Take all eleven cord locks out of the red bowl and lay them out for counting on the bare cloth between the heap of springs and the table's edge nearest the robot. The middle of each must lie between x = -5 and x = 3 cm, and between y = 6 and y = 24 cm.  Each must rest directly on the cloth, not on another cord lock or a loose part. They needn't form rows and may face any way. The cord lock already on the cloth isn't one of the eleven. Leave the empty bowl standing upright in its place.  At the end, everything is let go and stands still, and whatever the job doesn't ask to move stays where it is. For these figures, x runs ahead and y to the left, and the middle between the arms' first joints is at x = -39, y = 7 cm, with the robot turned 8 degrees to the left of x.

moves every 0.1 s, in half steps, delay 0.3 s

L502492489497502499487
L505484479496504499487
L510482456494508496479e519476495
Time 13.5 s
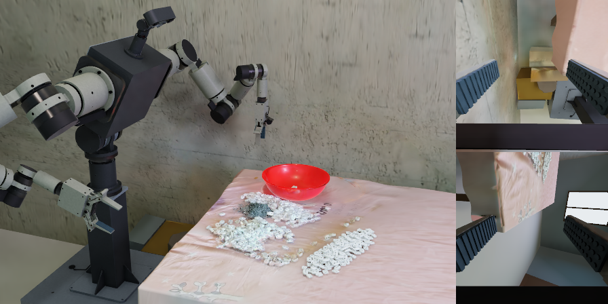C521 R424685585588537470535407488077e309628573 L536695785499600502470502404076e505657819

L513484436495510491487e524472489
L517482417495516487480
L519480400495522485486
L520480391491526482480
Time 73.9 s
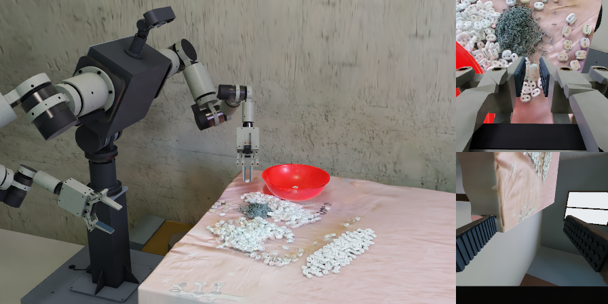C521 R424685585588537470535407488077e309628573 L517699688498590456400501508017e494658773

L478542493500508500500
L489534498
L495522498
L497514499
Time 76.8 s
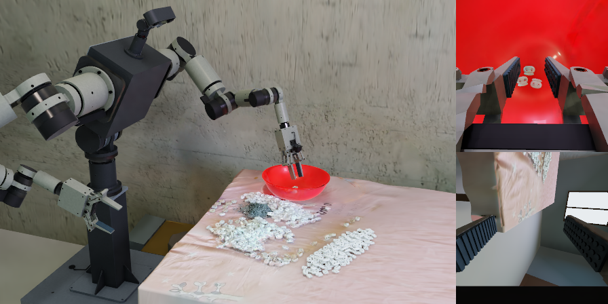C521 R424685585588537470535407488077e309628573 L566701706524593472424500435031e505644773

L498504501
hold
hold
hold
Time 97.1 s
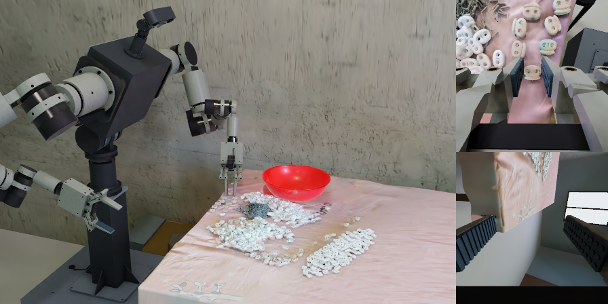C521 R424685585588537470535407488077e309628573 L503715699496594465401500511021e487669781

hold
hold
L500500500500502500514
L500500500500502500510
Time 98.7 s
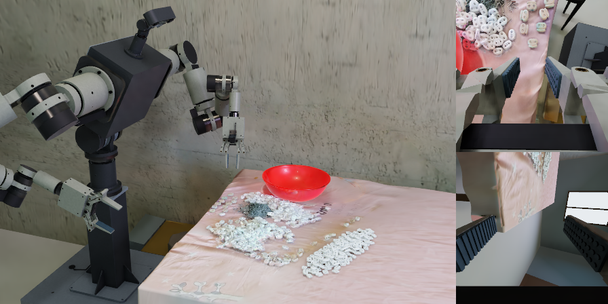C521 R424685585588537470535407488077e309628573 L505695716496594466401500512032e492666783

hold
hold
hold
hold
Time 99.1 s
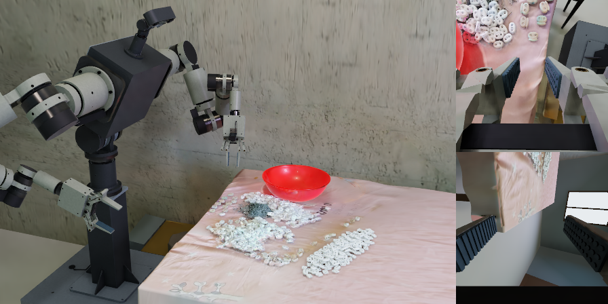C521 R424685585588537470535407488077e309628573 L506695719496594466401500511032e492666785

hold
hold
hold
hold
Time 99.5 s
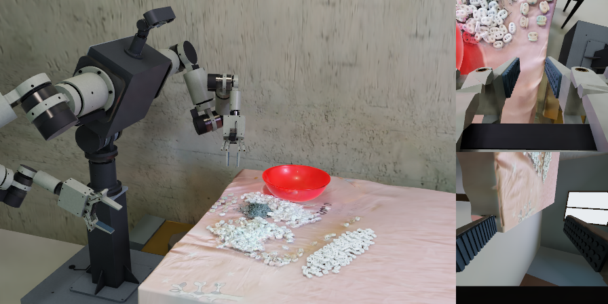C521 R424685585588537470535407488077e309628573 L506695719496594466401500512032e492666785

hold
hold
hold
hold
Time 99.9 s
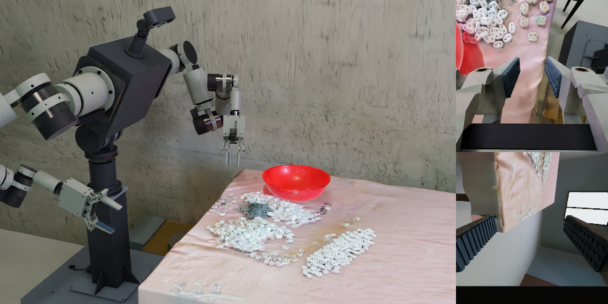C521 R424685585588537470535407488077e309628573 L506695719496594466401500512032e492666785

done
